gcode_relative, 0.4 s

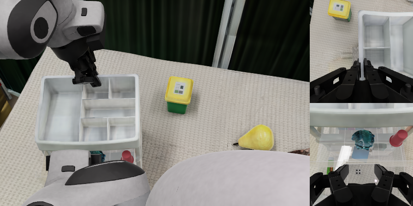R 252 197 146, 49 12 -87, 24 -97 0, 53. L 466 244 237, 7 -24 -97, -97 -25 -1, 5. Camera 10 -2 869, 55 13 -82, 22 -97 0

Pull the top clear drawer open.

T1 G91 G1 X0.0 Y0.0 Z0.0 A-0.1 B-0.1 C0.0 S84.8
T2 G91 G1 X0.0 Y0.0 Z0.0 A0.0 B0.0 C0.0 S0.1
